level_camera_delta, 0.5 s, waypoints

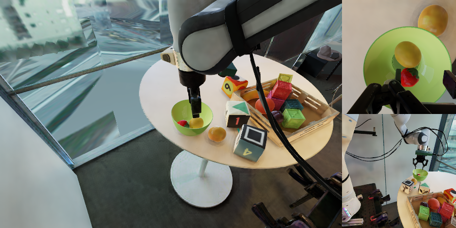R 82 384 403, 16 99 0, 3 0 -100, 63. Camera 509, 0 71 70, 100 -1 0

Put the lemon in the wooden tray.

R498502513501497498499
